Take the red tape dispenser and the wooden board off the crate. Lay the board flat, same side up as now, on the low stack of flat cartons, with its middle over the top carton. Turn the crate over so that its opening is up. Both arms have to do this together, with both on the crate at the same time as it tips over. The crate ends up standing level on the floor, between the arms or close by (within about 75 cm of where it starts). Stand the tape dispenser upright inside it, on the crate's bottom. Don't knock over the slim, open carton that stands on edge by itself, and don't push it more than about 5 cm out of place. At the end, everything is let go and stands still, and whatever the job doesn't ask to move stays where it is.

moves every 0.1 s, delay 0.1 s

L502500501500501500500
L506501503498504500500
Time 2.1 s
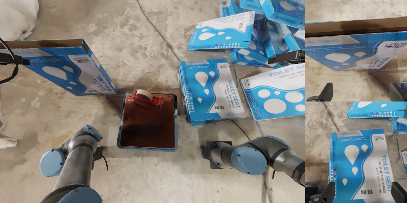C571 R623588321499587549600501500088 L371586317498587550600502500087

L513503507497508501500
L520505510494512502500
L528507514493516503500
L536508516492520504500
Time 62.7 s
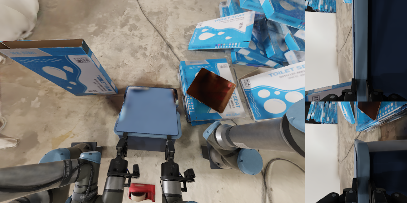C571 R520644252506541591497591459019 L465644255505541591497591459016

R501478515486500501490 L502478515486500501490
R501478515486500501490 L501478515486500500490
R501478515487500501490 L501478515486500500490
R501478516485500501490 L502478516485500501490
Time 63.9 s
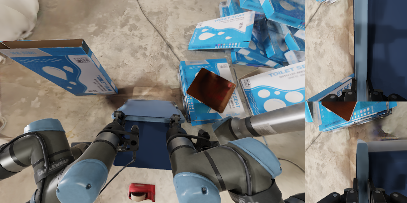C571 R521626269503585552495552415017 L466626273502585552495552415016

R501499515487500501490 L502498515487500501490
R501502514487500501490 L502503515488500501490
R500506513489501501490 L501507514488500501490
R500508514489501501490 L501508514489500501490
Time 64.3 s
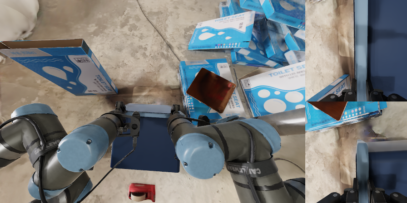C571 R522626274503592539495539408017 L466626277502592539495539408016

R500507511492500501490 L501506511491500500490
R501506511491500501490 L501506511491500500490
R501507511491500501490 L501507511491500500490
R501509514489500501490 L501508514489500501490
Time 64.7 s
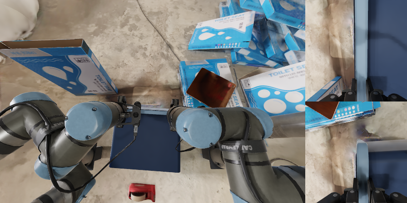C571 R522629278502596526494526404017 L467629282501597526494526404016

R500507511491500501490 L501507511492500501490
R500508510493500500490 L501509510493500501490
R500510509495500500490 L501511508495500500490
R500512509496500500490 L501512509495500500490
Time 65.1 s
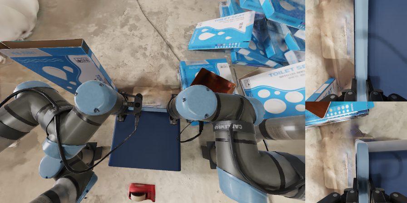C571 R522632282501599516494517402017 L467633286500599516494516401016

R500512509496501501490 L501512509495500500490
R501512509495501501490 L501513509495500501490
R501512509495500501490 L501512509495500500490
R501513509495500500490 L501512509495500500490
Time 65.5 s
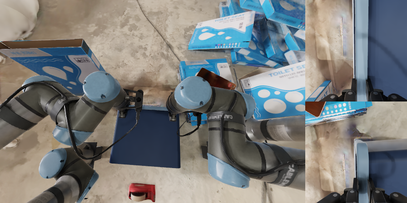C571 R522636285500599511494511401017 L467637288500599511494511401016

R500513510495500500490 L501512510495500500490
R500513510495500500490 L501512509495500501490
R500510511497500500490 L501510511497500501490
R500509512498500500490 L501509512
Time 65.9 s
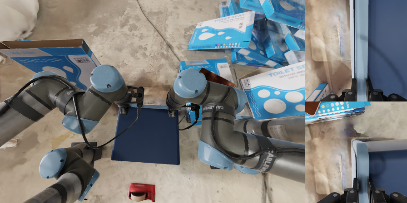C571 R522641288500600505494505400017 L467641291500600505494505400016

R501506512 L501507512499500500490
R500506512498500501490 L501507512
R501507513 L501507513498500500490
R500507512 L501507512
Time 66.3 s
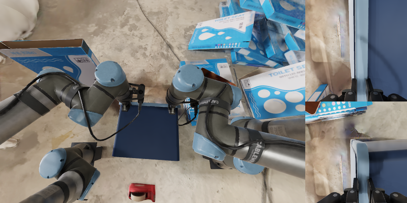C571 R523644292500600503494503400017 L467644296499600503494503400016

R501507512499501500490 L501507512498500500490
R501507512498501500490 L501507513
R500507512 L501507512498500500490
R500505509 L500505509
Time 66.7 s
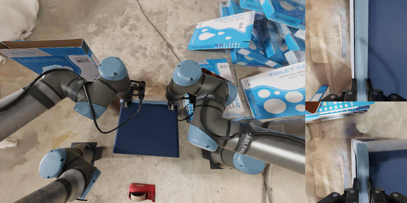C571 R523646297500600501493501400017 L468647300499600501494501400016

R500504508499500500490 L501504508
R500504508 L501504508499500500490
R501504508 L501504508
R500504508 L500504508
